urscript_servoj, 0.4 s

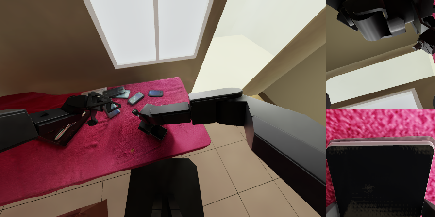R joints -54 2 103 -83 -64 -29 71, 432 90 15, 0 1 -100, 87 -50 -1, 74. L joints 41 -56 -83 69 -26 60 65, 482 251 181, 0 -100 0, 34 0 -94, 99. Torso joints 61. Base. Camera 220 24 563, 53 -1 -85, 0 -100 1
servoj([-0.9440, 0.0266, 1.7939, -1.4399, -1.1200, -0.5026, 1.2442]) # right
rq_move(67) # right
servoj([0.7212, -0.9819, -1.4548, 1.2010, -0.4494, 1.0426, 1.1281]) # left
rq_move(3) # left
set_torso([0.061])
set_base([0.000, 0.000, 0.0000])

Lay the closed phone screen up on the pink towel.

servoj([-0.9390, 0.0226, 1.7961, -1.4342, -1.1203, -0.5023, 1.2444]) # right
rq_move(107) # right
rq_move(1) # left
set_base([0.000, 0.000, 0.0004])
